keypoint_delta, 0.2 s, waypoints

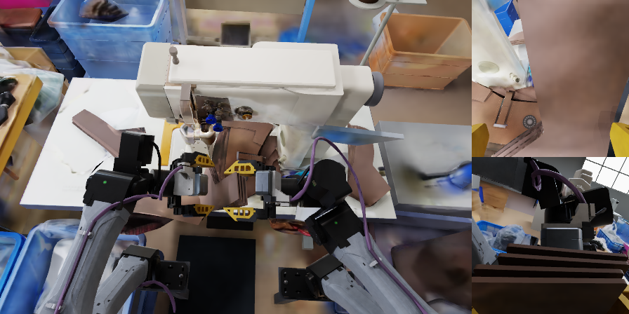R -1 531 221, -100 -3 1, 2 -32 95, 62. L -47 611 265, 89 44 14, 1 29 -96, 85. Camera 864, 2 87 49, 100 -2 0

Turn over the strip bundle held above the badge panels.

R500500500500494518500506482 L473490490498496491506504484
